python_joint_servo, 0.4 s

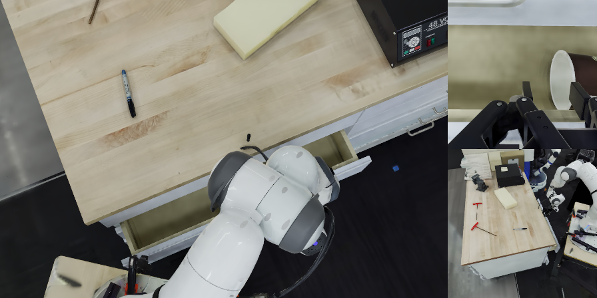R joints -21 60 -4 -117 115 141 8, 452 -138 -193, 48 36 -80, 59 -81 0, 44. Camera 92 -89 1525, 25 6 -97, 23 -97 0
arm.servo_j([-0.375, 1.052, -0.063, -2.043, 2.006, 2.465, 0.138])
arm.gripper.move(0.044)

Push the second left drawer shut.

arm.servo_j([-0.410, 0.949, -0.085, -2.149, 1.960, 2.430, 0.138])
